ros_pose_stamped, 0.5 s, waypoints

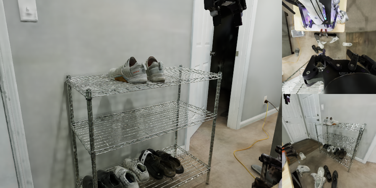R 319 164 399, -25 -3 -97, -3 100 -2, 87. Camera -84 676 361, 84 -47 -26, -49 -87 0
pose: {position: {x: 0.3186, y: 0.1642, z: 0.3993}, orientation: {x: 0.015, y: -0.992, z: 0.014, w: 0.125}}
gripper: {position: 0.0870}

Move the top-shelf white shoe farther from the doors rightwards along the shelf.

pose: {position: {x: 0.4055, y: 0.1458, z: 0.3886}, orientation: {x: 0.002, y: -0.998, z: 0.037, w: 0.049}}
gripper: {position: 0.0679}
